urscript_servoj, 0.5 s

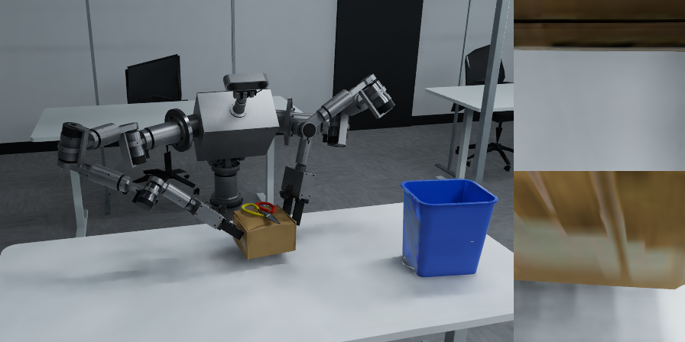R joints 62 30 -28 -94 133 32 -66, 681 -124 102, 10 79 -61, 98 4 21, 71. L joints 104 -69 -135 -95 -104 44 -3, 661 71 112, 18 -25 -95, -98 -9 -17, 69. Base. Camera 2187 -490 870, -90 26 -34, 28 96 0
servoj([1.0777, 0.5258, -0.4842, -1.6475, 2.3151, 0.5541, -1.1492]) # right
rq_move(2) # right
servoj([1.8178, -1.2074, -2.3606, -1.6537, -1.8102, 0.7755, -0.0502]) # left
rq_move(10) # left
set_base([0.000, 0.000, 0.0000])

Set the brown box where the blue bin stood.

servoj([0.8324, 0.8062, -0.2829, -1.2911, 2.4460, 0.4680, -1.2523]) # right
rq_move(1) # right
servoj([1.9373, -1.0021, -2.4871, -1.3710, -1.8600, 1.0138, 0.4870]) # left
set_base([0.000, 0.000, 0.0004])
